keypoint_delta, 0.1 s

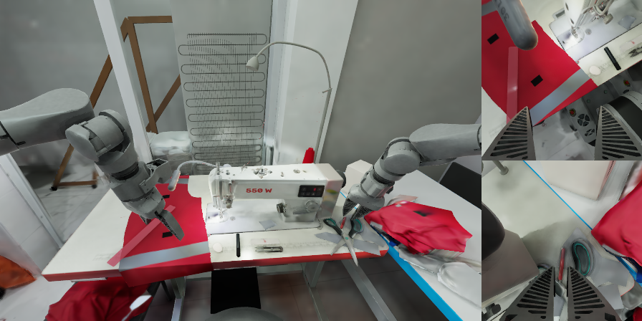R 429 561 552, 0 96 30, 85 15 -50, 22. L -228 468 402, 9 98 19, 90 0 -43, 119. Base. Camera 630, 0 50 87, 100 -1 0

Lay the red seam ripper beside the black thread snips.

R501514505496498502504500497 L500500500 B500500500
